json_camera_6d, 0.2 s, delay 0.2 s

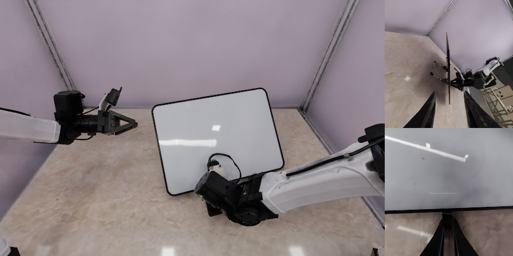R 76 211 623, -13 16 98, 97 -20 16, 13. L -191 -15 623, 99 -2 13, 13 -13 -98, 48. Camera 583, -1 -76 -65
{"right": {"position": [0.076, 0.211, 0.623], "rotation": [-0.223, -0.967, 0.123, 0.966, -0.202, 0.164], "gripper": 0.013}, "left": {"position": [-0.191, -0.015, 0.623], "rotation": [-0.034, -0.991, 0.126, 0.128, -0.130, -0.983], "gripper": 0.048}}

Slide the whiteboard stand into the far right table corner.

{"right": {"position": [0.073, 0.201, 0.625], "rotation": [-0.193, -0.974, 0.115, 0.970, -0.172, 0.170], "gripper": 0.000}, "left": {"position": [-0.191, -0.015, 0.623], "rotation": [-0.033, -0.991, 0.126, 0.128, -0.130, -0.983], "gripper": 0.048}}
